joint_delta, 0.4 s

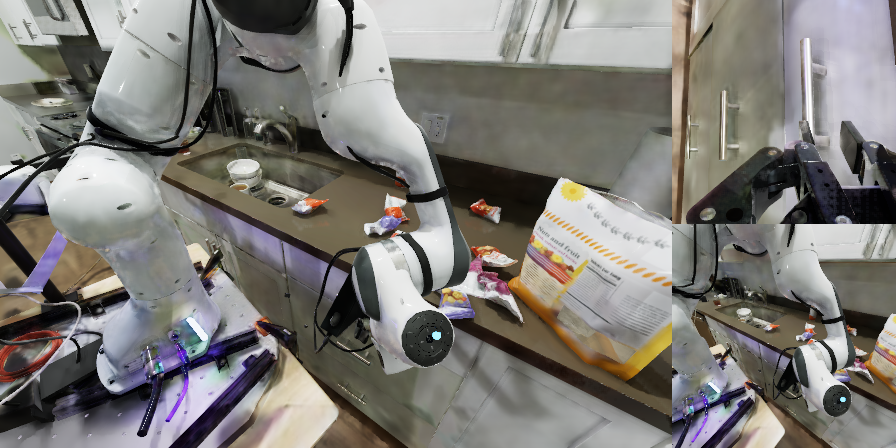R joints -14 39 -37 -134 76 110 -43, 338 -220 -68, 38 59 -71, 81 15 57, 27. Camera -8 -485 481, 56 60 -57, 73 -68 0

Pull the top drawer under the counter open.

R509554556512571540479501
